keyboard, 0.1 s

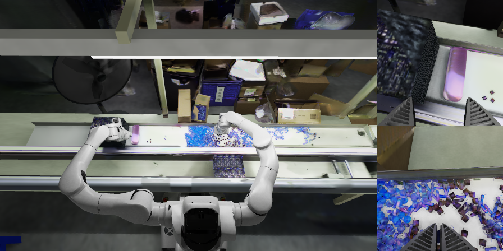R 226 1350 837, 2 96 30, 100 0 -6, 4. L -428 1195 726, -10 88 46, 98 1 20, 71. Camera 1381, 0 83 56, 100 0 0

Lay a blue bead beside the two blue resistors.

R> x4
